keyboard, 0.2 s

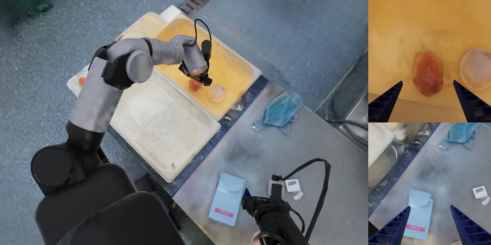R 254 714 -34, 6 84 54, 99 0 -11, 75. L 60 858 472, 14 96 24, 85 1 -52, 96. Camera 958, 0 96 28, 100 0 0

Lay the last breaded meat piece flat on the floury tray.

L> d1 f18 w1 x6
